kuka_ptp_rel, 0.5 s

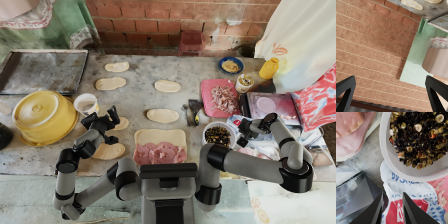R joints -36 128 -43 -125 -34 -46 -22, 269 -421 178, 20 5 -98, 59 79 15, 24. L joints 34 67 127 -140 19 -48 -78, 275 255 445, 94 -1 -34, -11 94 -33, 89. Camera -133 16 1102, 51 -3 -86, -5 -100 1

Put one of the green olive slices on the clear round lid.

R: PTP_REL {A1 4.25, A2 -0.11, A3 5.57, A4 -9.68, A5 12.56, A6 9.61, A7 -15.34}
R: GRIP(25.8)
